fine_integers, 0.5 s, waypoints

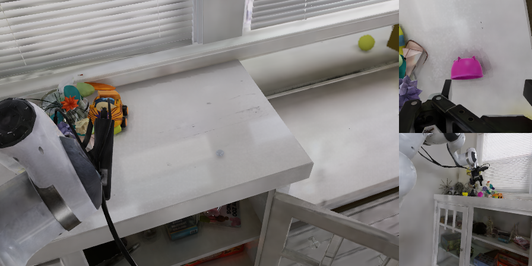R 779 99 94, 40 -11 -91, -85 32 -41, 88. Camera 229 51 751, 64 -26 -72, -38 -93 0
77863,9859,9409,-16227,23168,-4695,8775

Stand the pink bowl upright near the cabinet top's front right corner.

80564,10429,9769,-16889,22420,-4941,8840
